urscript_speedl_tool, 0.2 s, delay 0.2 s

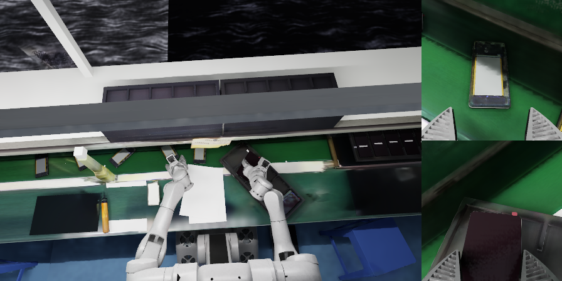R 200 1413 482, -1 80 60, 84 33 -42, 73. L -223 1474 523, -25 79 56, 85 -10 52, 90. Camera 1540, -1 91 40, 100 1 0

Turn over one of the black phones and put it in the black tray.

speedl(in_tool([-0.026, 0.013, 0.046, -0.27, 0.09, 0.21]), a=5) # right
rq_move(127) # right
speedl(in_tool([-0.002, 0.000, -0.010, -0.02, -0.02, -0.02]), a=5) # left
rq_move(62) # left
